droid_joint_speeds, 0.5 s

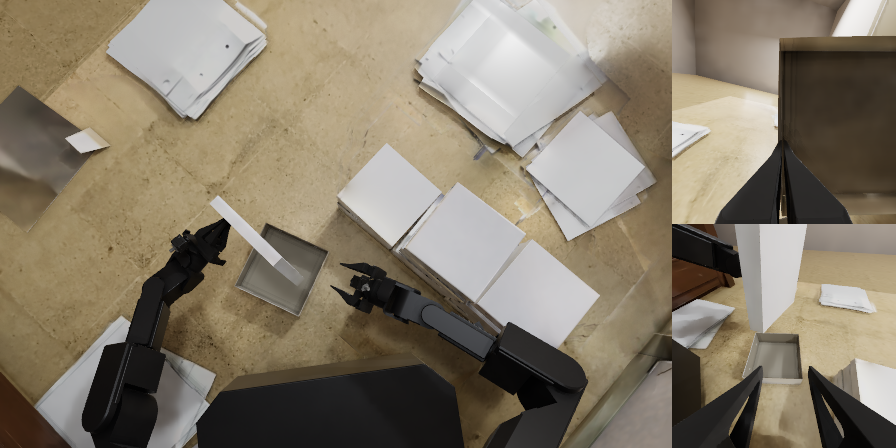R joints -33 43 66 -98 -46 8 12, 415 -75 289, 48 77 -43, 85 -52 1, 51. L joints 40 -31 -56 50 55 -40 26, 576 158 324, 64 -75 14, -76 -60 24, 2. Camera 386 -62 1416, 13 -2 -99, -14 -99 0

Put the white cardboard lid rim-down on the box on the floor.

[-0.01, -0.08, -0.03, 0.08, 0.02, 0.03, -0.20, 0.48, 0.05, 0.16, 0.00, -0.18, -0.07, 0.00, 0.13, 0.99]
